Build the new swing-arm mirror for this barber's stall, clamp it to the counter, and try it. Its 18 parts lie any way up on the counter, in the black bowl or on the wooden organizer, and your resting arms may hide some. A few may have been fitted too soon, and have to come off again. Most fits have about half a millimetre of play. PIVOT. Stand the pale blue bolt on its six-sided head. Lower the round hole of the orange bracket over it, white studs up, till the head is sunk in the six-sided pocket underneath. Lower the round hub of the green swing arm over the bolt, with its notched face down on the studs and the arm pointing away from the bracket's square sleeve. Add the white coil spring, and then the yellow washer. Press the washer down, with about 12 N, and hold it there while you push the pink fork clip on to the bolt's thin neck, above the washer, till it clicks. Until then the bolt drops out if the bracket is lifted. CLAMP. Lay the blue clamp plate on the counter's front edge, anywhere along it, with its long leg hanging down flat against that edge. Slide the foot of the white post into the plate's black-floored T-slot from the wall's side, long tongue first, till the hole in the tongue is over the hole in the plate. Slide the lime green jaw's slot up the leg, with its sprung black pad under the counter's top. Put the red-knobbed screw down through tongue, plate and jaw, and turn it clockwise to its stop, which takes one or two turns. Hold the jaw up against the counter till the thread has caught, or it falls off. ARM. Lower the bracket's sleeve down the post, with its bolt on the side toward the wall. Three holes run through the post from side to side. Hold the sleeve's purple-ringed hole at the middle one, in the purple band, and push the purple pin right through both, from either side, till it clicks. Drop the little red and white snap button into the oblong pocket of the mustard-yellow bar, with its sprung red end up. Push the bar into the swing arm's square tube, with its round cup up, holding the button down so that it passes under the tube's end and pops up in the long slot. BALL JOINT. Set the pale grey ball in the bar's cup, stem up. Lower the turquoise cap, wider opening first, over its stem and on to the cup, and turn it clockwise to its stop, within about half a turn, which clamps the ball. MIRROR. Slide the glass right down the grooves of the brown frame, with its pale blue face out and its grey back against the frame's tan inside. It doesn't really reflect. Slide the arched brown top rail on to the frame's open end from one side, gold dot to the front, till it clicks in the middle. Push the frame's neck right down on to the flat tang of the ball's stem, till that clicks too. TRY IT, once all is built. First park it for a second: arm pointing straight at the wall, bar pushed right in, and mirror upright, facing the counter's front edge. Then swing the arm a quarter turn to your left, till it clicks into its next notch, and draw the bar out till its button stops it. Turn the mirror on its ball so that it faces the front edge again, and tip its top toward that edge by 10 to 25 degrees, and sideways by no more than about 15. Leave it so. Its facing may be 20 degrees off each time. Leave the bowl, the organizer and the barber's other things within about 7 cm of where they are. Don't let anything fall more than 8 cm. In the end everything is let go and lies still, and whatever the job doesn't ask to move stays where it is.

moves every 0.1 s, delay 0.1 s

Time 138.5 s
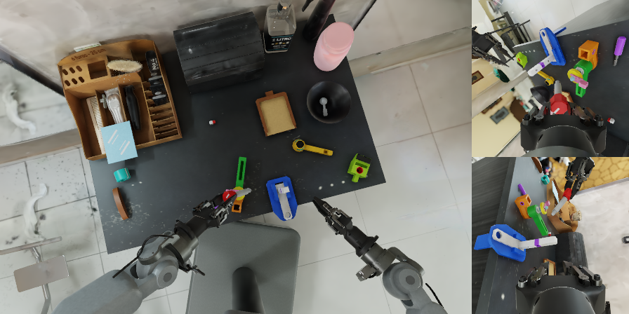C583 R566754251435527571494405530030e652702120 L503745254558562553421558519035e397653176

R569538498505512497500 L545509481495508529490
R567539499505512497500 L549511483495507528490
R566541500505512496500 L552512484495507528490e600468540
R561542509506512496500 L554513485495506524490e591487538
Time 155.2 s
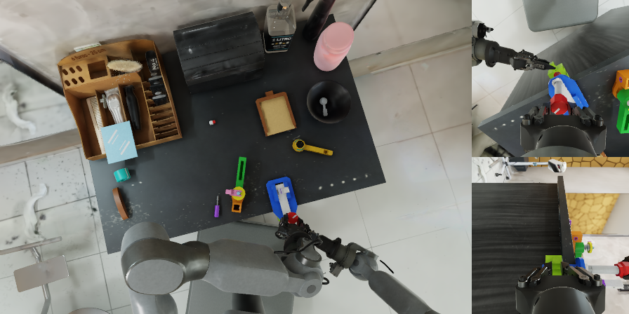C583 R545800232413500549499400498018e649728153 L546766239510593536404500527035e460660228

R501496505 L499504500e496513507
R501496505 L500505500e496514508
R501497505 L500505499
R501497505 L500503499
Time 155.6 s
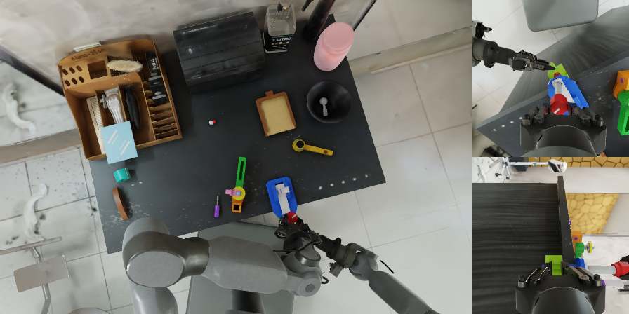C583 R545800232413500549499400498018e649728153 L546767239510593536404500527035e459663230

R501496505 L500503500
R501496505 L500504500
R501497505 L500504500e498509505
R501497505 L500505499e498510505
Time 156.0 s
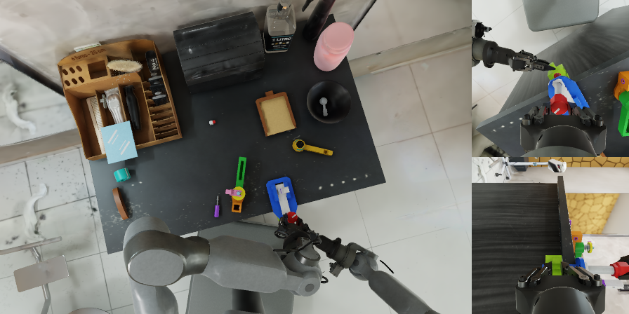C583 R545800232413500549499400498018e649728153 L546768239510593537404500527035e460664230

R501496505 L500504499
R501496505 L500502499
R501497505 L499501500
R501497505 L499501500
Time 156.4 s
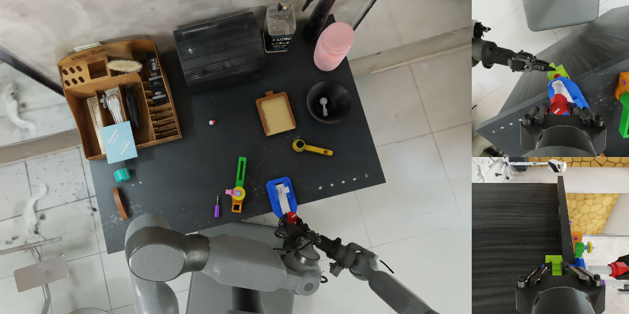C583 R545800232413500549499400498018e649728153 L546769239510593536404500527035e459666231

R501496505
R501496505
R501497505
R501497505
R501496505
R501496505 L500503500
R501497505 L500505500
R501497505 L500505499
R501496505 L500505499
R501496505 L500505499
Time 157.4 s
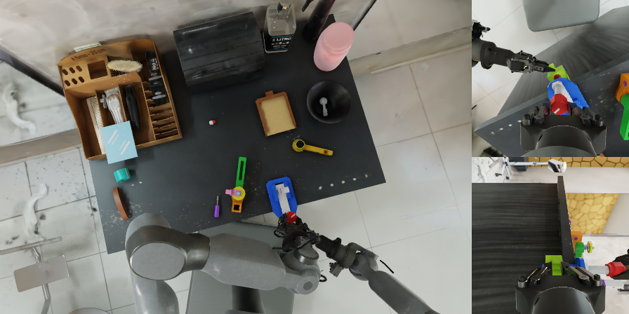C583 R545800232413500549499400498018e649728153 L546771239510593536404500527035e459667232

R501497505 L500505499e500509504
R501497505 L500505499e499510504
R501496505 L500505499
R501496505 L500505499
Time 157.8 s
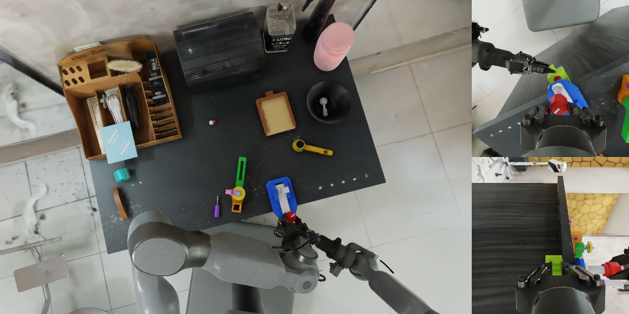C583 R545800232413500549499400498018e649728153 L546773239510593536404500527035e460670233

R501497505 L500505499
R501497505 L500506499
R501496505 L500506499
R501496505 L500506499
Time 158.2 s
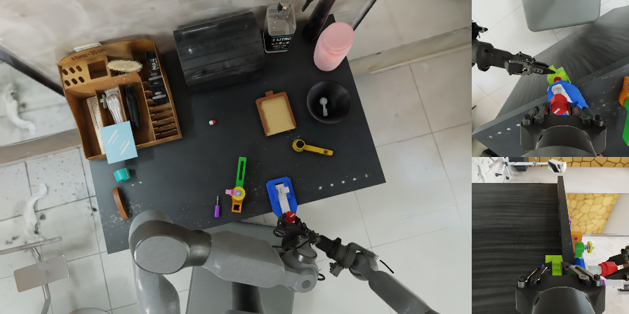C583 R545800232413500549499400498018e649728153 L546775239510593536404500527035e460671234

R501497505 L500505499e500509503
R501497505 L500505499e499509504
R501496505 L500505499
R501496505 L500505500
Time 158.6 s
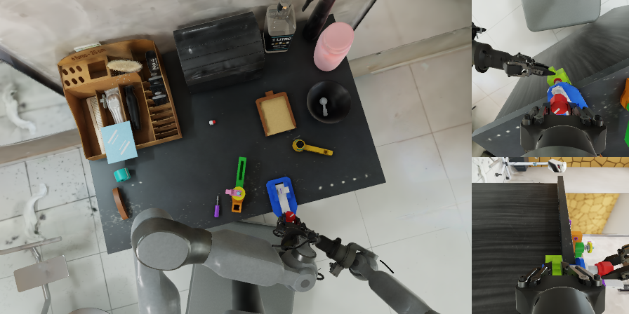C583 R545800232413500549499400498018e649728153 L546777239510593536404500527035e460673234

R501497505 L500506500
R501497505 L500506500
R501496505 L500505500
R501496505 L500505500
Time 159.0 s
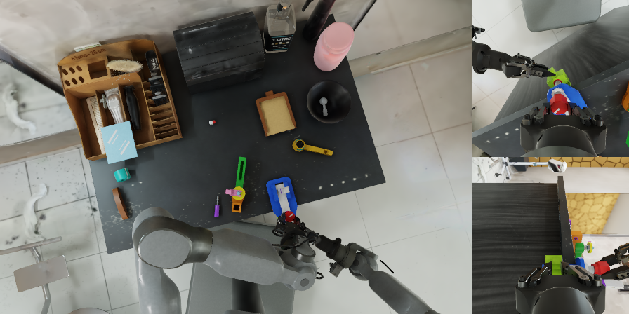C583 R545800232413500549499400498018e649728153 L546779239510593536404500527035e460675235

R501497505 L500505500e500509503
R501497505 L500506499e500510503
R501496505 L500505499
R501496505 L500503500
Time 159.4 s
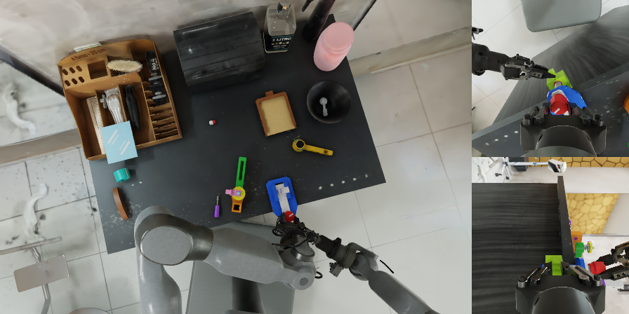C583 R545800232413500549499400498018e649728153 L546781239510593536404500527035e461677236

R501497505
R501497505
R501496505
R501496505
R501497505
R501497505
R501496505
R501496505 L501500499500509500490
R501497505 L501501499500517500490
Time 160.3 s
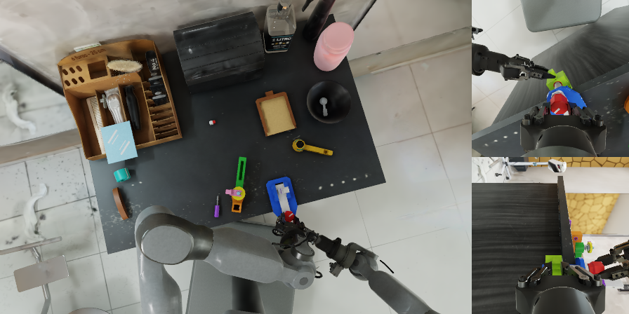C583 R545800232413500549499400498018e649728153 L546782239511593536405500532035e459678236

R501497505 L500502499500520500490
R501496505 L500503499500520500490e477507501
R501496505 L500502499500520500490e476509501
R501497505 L499501497498519500490
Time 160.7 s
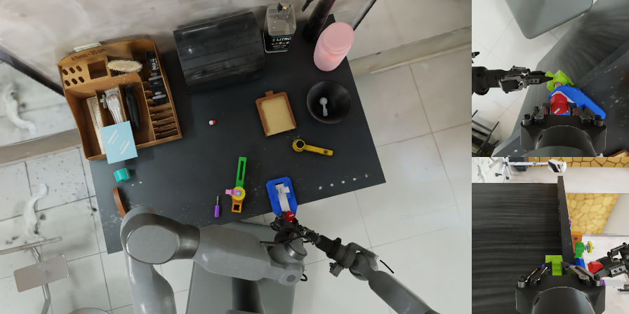C583 R545800232413500549499400498018e649728153 L546782239521593531419499558035e451678235

R501497505 L498500496498519501490
R501497505 L497500496498519501490
R501497505 L498502496499519500490
R501497505 L499504497501520499490
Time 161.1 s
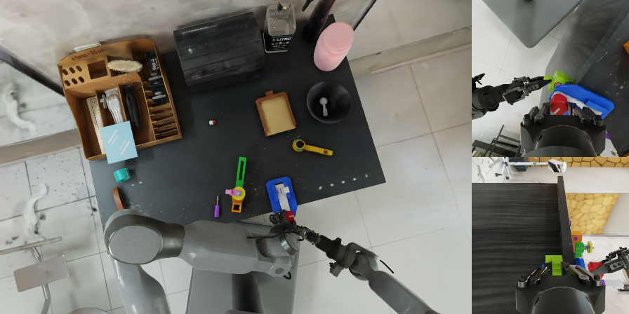C583 R545800232413500549499400498018e649728153 L547782238529593523438500579035e443679234

R501496505 L499505497501520499490
R501496504 L497504496499519501490
R501497504 L496503496496519503490
R501497504 L496503496496519503490e501482494
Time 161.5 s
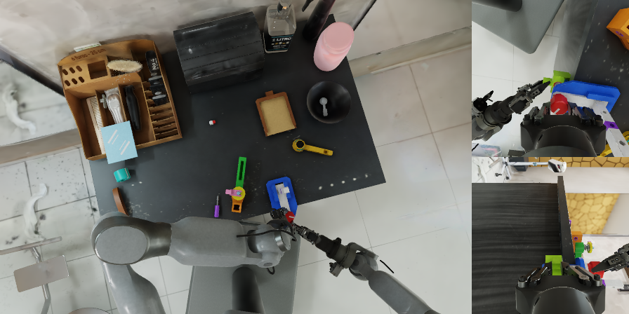C583 R545800232413500549499400498018e649728153 L547782238534593514464499593035e437679233

R501497504 L496503496498519501490e502478493
R501497504 L496503496501519501490
R501497504 L496502497501519501490
R501497504 L496502496500520501490e509479494
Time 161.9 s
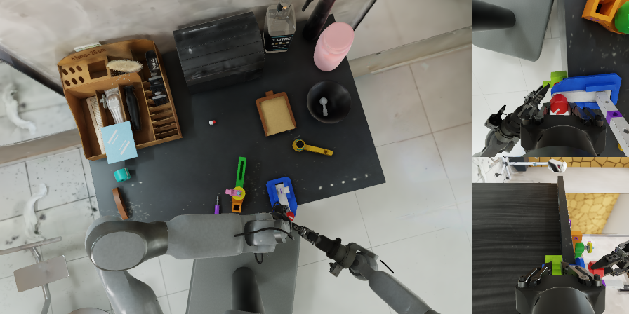C583 R545800232413500549499400498018e649728153 L547782237536593505493498600035e438673231

R501497504 L497502497499519502490e517471492
R501497504 L496502497500519502490
R501497504 L496502497499519501490
R501497504 L496504497498520501490e515489498
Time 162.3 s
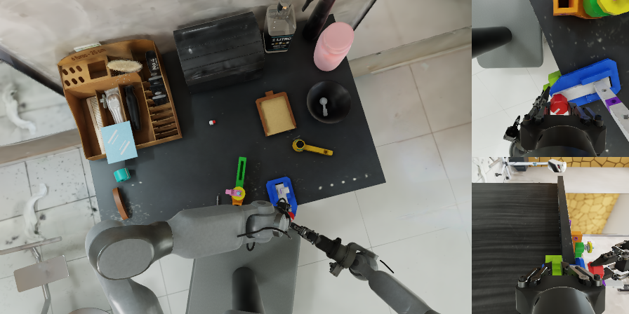C583 R545800232413500549499400498018e649728153 L547782237536593494521498598035e442667229

R501497504 L497505497499520502490e517492500
R501497504 L496505497499519502490
R501497504 L497504497499519501490
R501497504 L496504497499520501490
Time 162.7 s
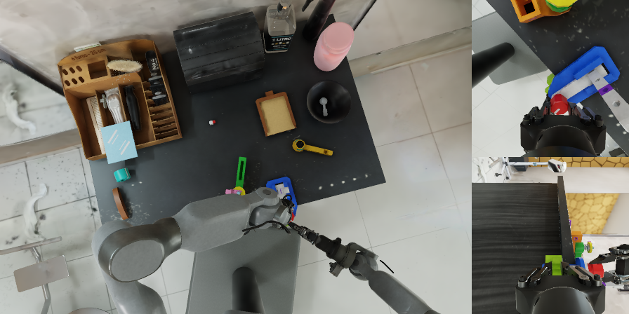C583 R545800232413500549499400498018e649728153 L547782236532593484549498587035e447664229

R501497504 L496504497499520502490
R501497504 L496503497499519502490
R501497504 L497503498499519501490e508513507
R501497504 L497503497499520501490e507516509
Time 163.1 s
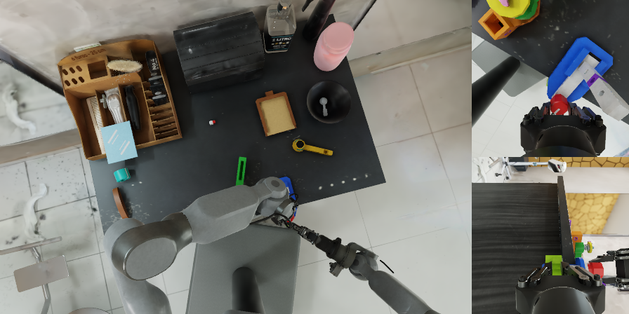C583 R545800232413500549499400498018e649728153 L546782236526594476572498570035e453666231

R501497504 L497503497498520501490
R501497504 L497503497498520502490
R501497504 L496502498499520502490
R501497504 L496502498500520501490e508517507
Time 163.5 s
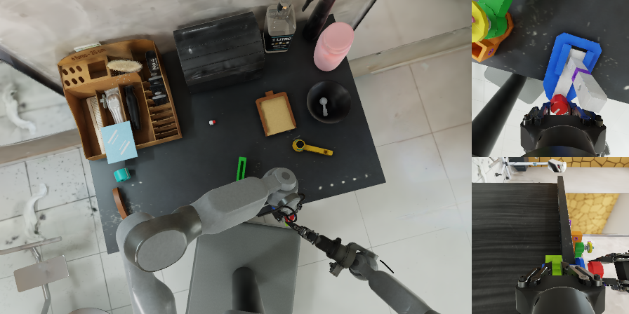C583 R545800232413500549499400498018e649728153 L546782235517593469589500546035e457671233

R501497504 L496502497499520501490e507520508
R501497504 L497504497498520501490
R501497504 L497504497499520501490
R501497504 L496503498499520501490
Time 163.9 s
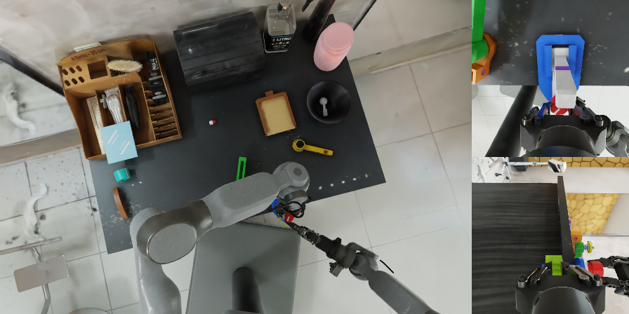C583 R545800232413500549499400498018e649728153 L545782235507593465598500519035e461676235

R501497504 L497503498499512501490e507512504
R501497504 L497503498499503501490e500509503
R501497504 L497503498
R501497504 L497503498
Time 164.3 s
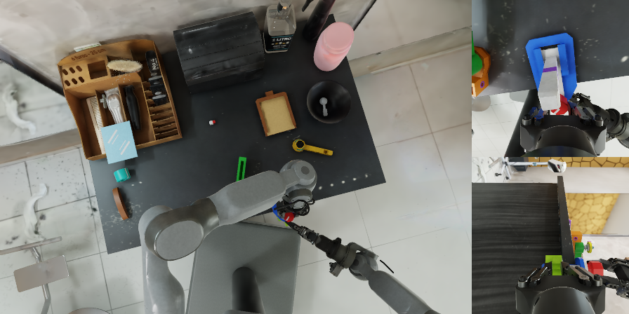C583 R545800232413500549499400498018e649728153 L545782235503593464600500509035e464678236

R501497504 L500500500500500500490
R501497504
R501497504
R501497504
R501497504
R501497504
R501497504
R501497504
R501497504
R501497504
R501497504
R501497504
R501497504 L500500500500500500514
R501497504 L500500500500500500513
R501497504 L500500500500500500510
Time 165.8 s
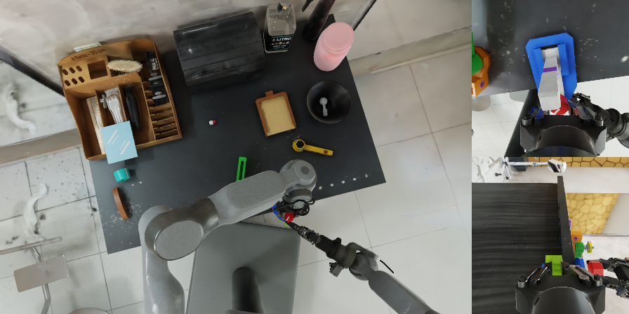C583 R545800232413500549499400498018e649728153 L545782235503593463600500509045e464678236

R501497504
R501497504
R501497504
R501497504
R501497504 L502499502500482500500
R501497504 L503498503501464499500
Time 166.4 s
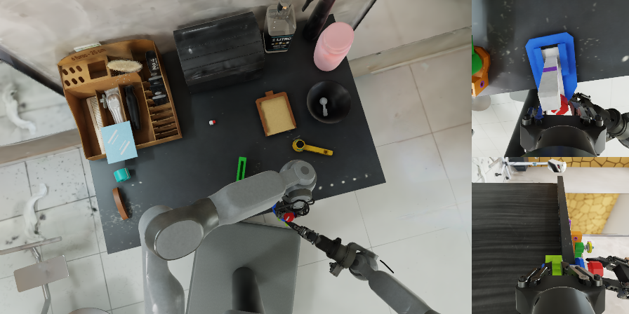C583 R545800232413500549499400498018e649728153 L546782235507593464598500519047e460677236

R501497504 L499498503501459499500
R501497504 L499499497499460500500
R501497504 L500500496499460500500
R501497504 L499500497500460499500
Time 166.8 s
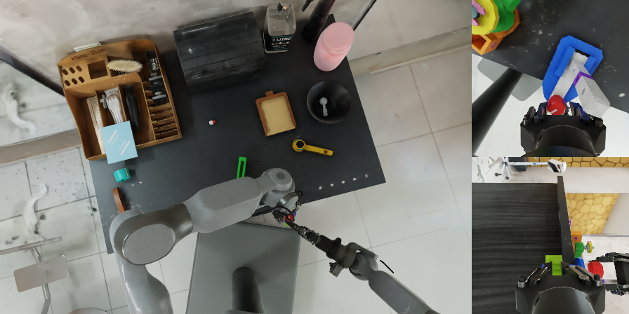C583 R545800232413500549499400498018e649728153 L547782237527593476568499574047e446675234

R501497504 L500500497500460499500
R501497504 L500499497500460499500
R501497504 L501500497500461499500
R501497504 L500500497500461499500e492505499
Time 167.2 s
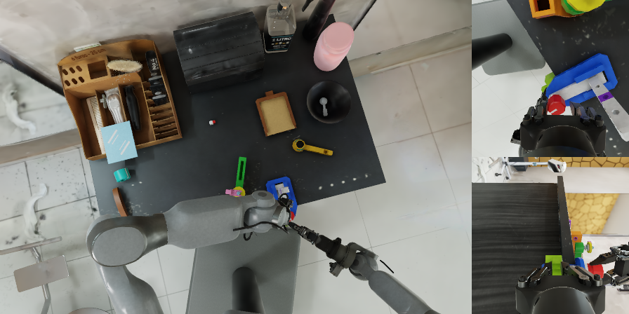C583 R545800232413500549499400498018e649728153 L547782239537593497512498599047e436678232

R501497504 L501499497499461499500e507490499
R501497504 L497500499500458501500
R501497504 L495502499500455501500
R501497504 L495501497500454501500e535488505
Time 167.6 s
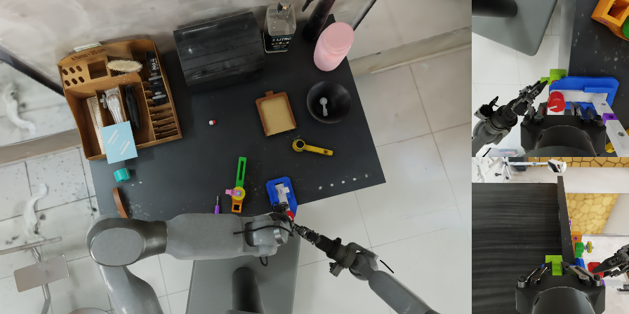C583 R545800232413500549499400498018e649728153 L548781240535592517456500590047e439678233

R501497504 L496501497500456501500e541493507
R501497504 L497500499500459501500
R501497504 L500500499500460500500
R501497504 L501500500500459499500
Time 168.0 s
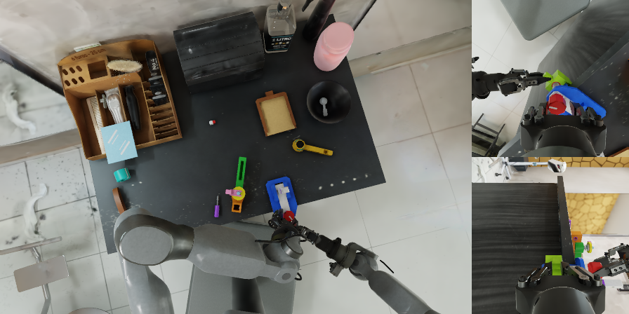C583 R545800232413500549499400498018e649728153 L545782240516592535411499545047e453678235

R501497504 L502500499500477499474e523511504
R501497504 L503500500500494500474
R501497504 L501500501500499500482
R501497504 L500500501500499500487
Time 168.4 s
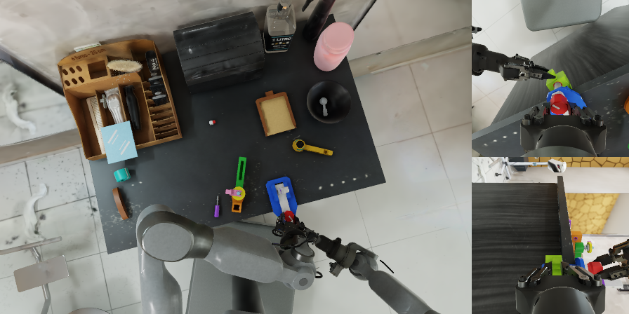C583 R545800232413500549499400498018e649728153 L546782239510592537403500526036e460680237

R501497504 L500500501500500500487
R501497504 L500500501500500500487
R501497504
R501497504
R501497504
R501497504
R501497504
R501497504
R501497504
R501497504
R501497504 L501500501500508500490
R501497504 L501500501500516500490
R501497504 L501500500500520500490
R501497504 L500499499500520500490
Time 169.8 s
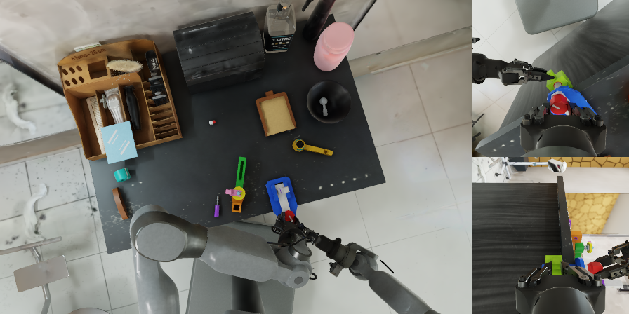C583 R545800232413500549499400498018e649728153 L546782239516593534410499544036e455680236

R501497504 L500498499500519500490e477503498
R501497504 L500498499500519500490e477505499
R501497504 L501500499500519500490
R501497504 L500502499501520500490
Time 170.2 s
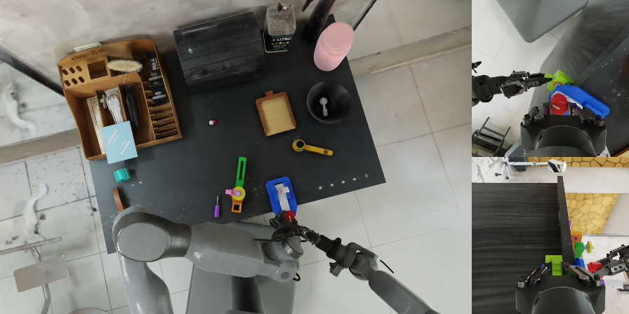C583 R545800232413500549499400498018e649728153 L547782239525593528427499568036e446680235

R501497504 L500503499501520500490
R501497504 L499502498500519500490
R501497504 L498501497499519500490
R501498504 L497500497499519500490
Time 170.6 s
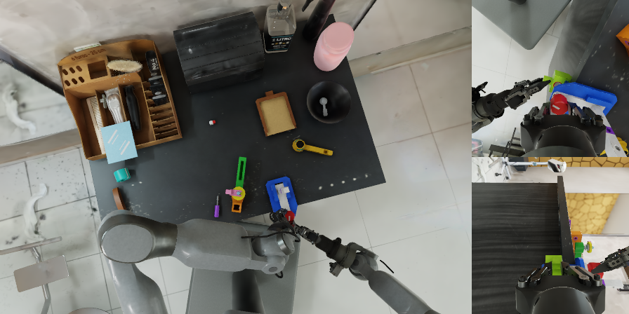C583 R545800232413500549499400498018e649728153 L547782238532592520450499587036e440680234

R501498504 L498500497499519501490e492486493
R501498504 L499502498500519501490e499482494
R501498504 L500504499501520501490
R501498504 L499505498500519500490
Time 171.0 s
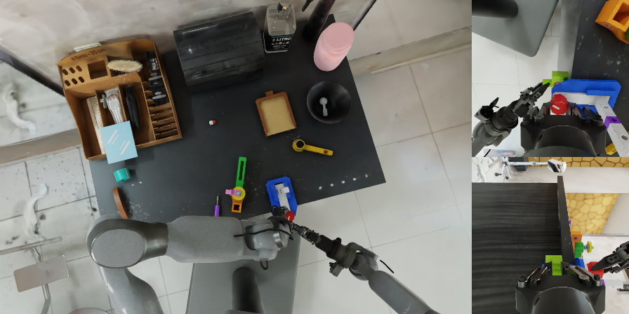C583 R545800232413500549499400498018e649728153 L547782238537593510478498597036e437676232

R501498503 L499504498499519500490e506482495
R501498503 L498503498498519502490e515471493
R501498503 L495502498499519503490
R501498503 L494501498500519502490
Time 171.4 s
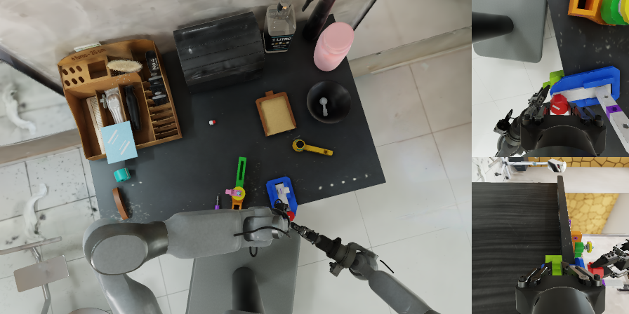C583 R545800232413500549499400498018e649728153 L547782237538593499506499600036e438670230

R501498503 L495501498500519500490e512481494
R501498503 L498503498500519498490e512484496
R501498503 L498505498501519499490
R501498503 L498505497501519500490
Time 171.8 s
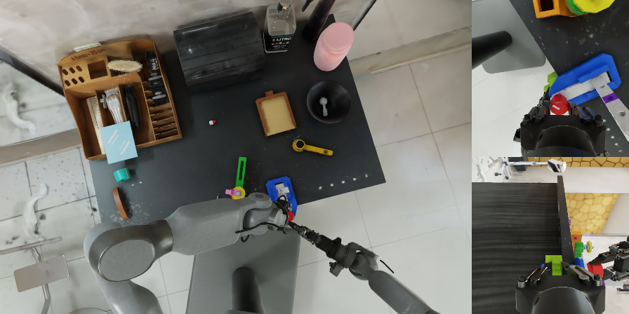C583 R545800232413500549499400497018e649728153 L547782237538592489534497594036e443665229

R501498503 L498504497500519503490
R501498503 L497503498497519506490
R501498503 L497502498496519505490
R501498503 L497502498497519500490e507513507
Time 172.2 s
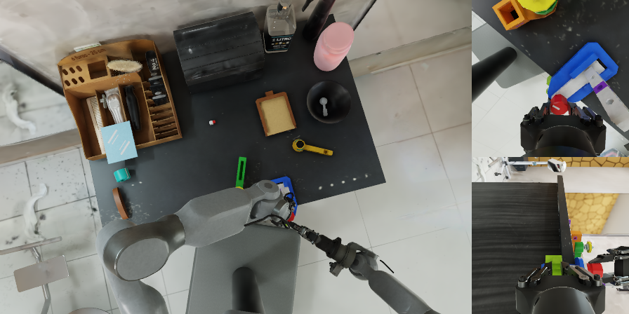C583 R545799232413500549499400497018e649728153 L546782236530593477559501581036e448666230

R501498503 L497504497500519496490e496516507
R501498503 L498504497502519495490
R501498503 L498503497503519499490
R500499503 L497503497501519505490
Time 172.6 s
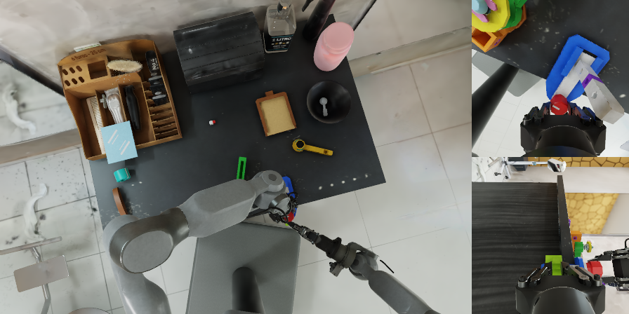C583 R545799232413500550499400497018e649728153 L546782236527592471579495561036e451669232

R500499503 L497502497498520508490
R501499503 L497502498497520504490e516520509
R501499503 L497504498499519498490e500524509
R501499503 L497505497500519494490
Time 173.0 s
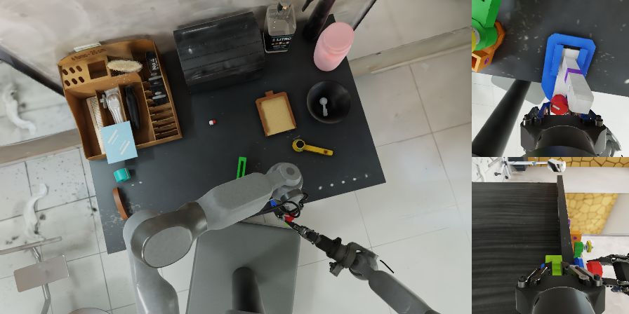C583 R545799232413499549499400497018e649728153 L545782236515592465593499536036e459673234

R501499503 L497505497501519497490
R501499503 L496503497501519504490
R501499503 L497503498501512505490e515509503
R501499503 L497503499500504503490e503508503
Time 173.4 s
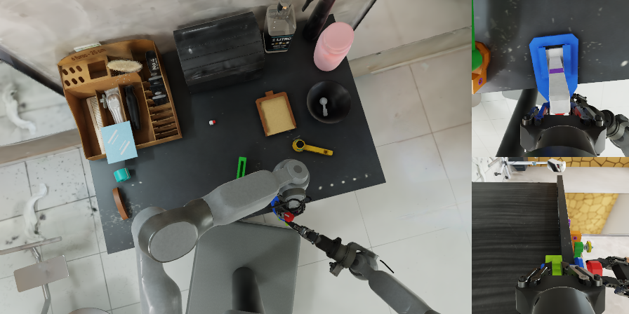C583 R545799232413499549499400497018e649728153 L545782236507593464599498513036e461677236

R501499503 L497503499
R501499503 L496503499
R501499503 L500500500500500500490
R501499503
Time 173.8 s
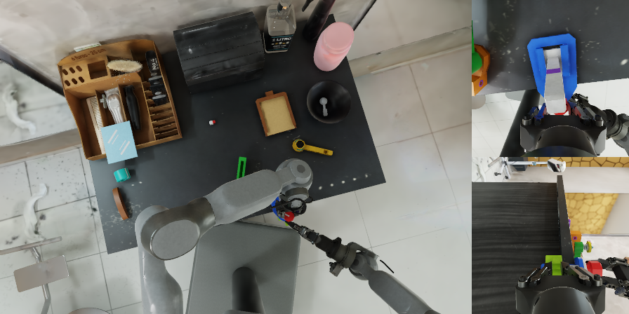C583 R545799232413499549499400497018e649728153 L545782236507593463599498513036e462678236

R501499503
R501499503
R501499503
R501499503
R501499503
R501499503
R501499503
R501499503
R501499503
R501499503
R501499503 L500500500500500500514
R501499503 L500500500500500500513
R501499503 L500500499500500500510
R501499503
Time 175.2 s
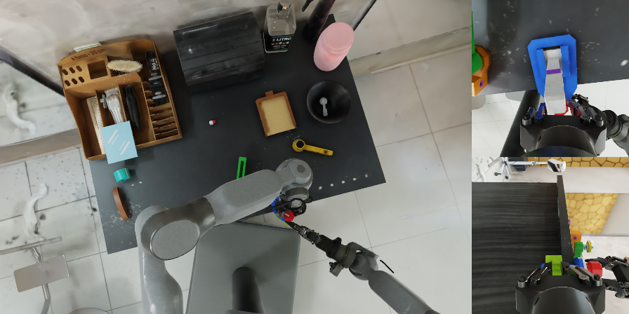C583 R545799232413499549499400497018e649728153 L545782236507593464599498513047e461678236

R501499503
R501499503
R501499503
R501499503 L501499500500483500500
R501499503 L503498500500467499500
R501499503 L498498500499462499500
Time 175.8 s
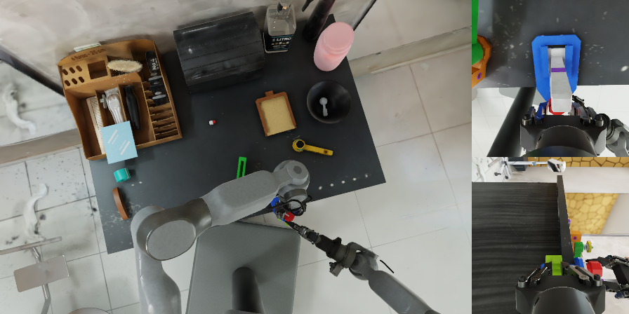C583 R545799232413499549499400497018e649728153 L546782237516593467593497537047e456677235

R501499503 L499499497499463500500
R501499503 L499500497499463500500
R501499503 L499500496500463500500
R501499503 L499499496500462500500
